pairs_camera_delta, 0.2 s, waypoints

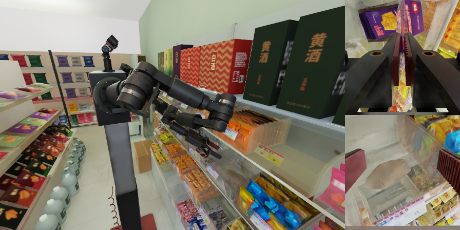R 269 217 800, 86 51 5, -15 34 -93, 79. L -8 18 1307, 48 46 75, -60 79 -10, 4. Camera 700, 0 -94 -34

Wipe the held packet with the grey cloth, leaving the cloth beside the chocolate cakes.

R: position x=+0 y=+0 z=+0 grip=+1 | L: position x=-2 y=-31 z=-10 rotation rx=+1.7 ry=-2.8 rz=+1.5 grip=-4
